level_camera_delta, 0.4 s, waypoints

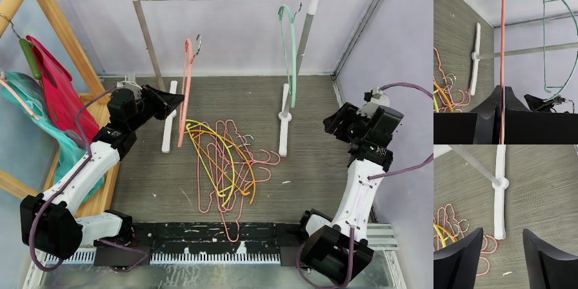R 356 683 461, -2 46 89, 93 34 -16, 49. L -123 628 525, 56 17 81, 32 -95 -2, 4. Camera 941, -1 87 49, 100 1 0

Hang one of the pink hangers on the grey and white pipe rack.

R500500500500500500501 L433431543503504458496
